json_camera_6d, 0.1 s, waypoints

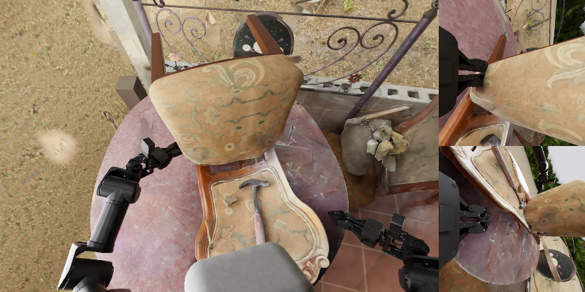R 457 279 830, -67 -26 70, 70 -53 48, 0. L -161 -5 941, 67 -41 62, 70 60 -37, 0. Camera 960, -6 -47 -88
{"right": {"position": [0.457, 0.279, 0.830], "rotation": [-0.247, -0.810, -0.531, 0.704, -0.527, 0.476], "gripper": 0.000}, "left": {"position": [-0.161, -0.005, 0.941], "rotation": [0.220, -0.686, -0.693, 0.705, 0.603, -0.373], "gripper": 0.000}}

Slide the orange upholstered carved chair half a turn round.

{"right": {"position": [0.452, 0.271, 0.837], "rotation": [-0.268, -0.797, -0.541, 0.698, -0.548, 0.462], "gripper": 0.000}, "left": {"position": [-0.143, -0.008, 0.936], "rotation": [0.209, -0.680, -0.703, 0.701, 0.605, -0.378], "gripper": 0.000}}
